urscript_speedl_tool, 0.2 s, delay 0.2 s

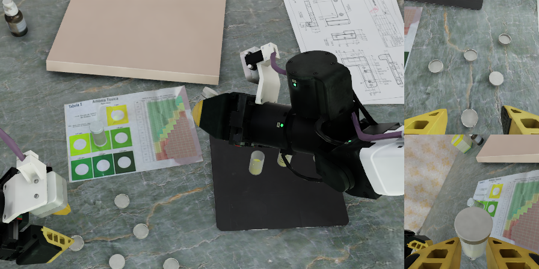R 9 576 414, -83 37 42, 54 72 43, 19. L -179 635 273, 74 66 12, 20 -4 -98, 44. Camera 711, 1 83 55, 100 -1 0

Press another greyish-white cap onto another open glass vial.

speedl(in_tool([0.004, 0.001, -0.001, 0.01, 0.00, 1.77]), a=5) # right
rq_move(255) # right
speedl(in_tool([-0.021, 0.008, 0.015, 0.01, -0.01, 0.01]), a=5) # left
rq_move(137) # left
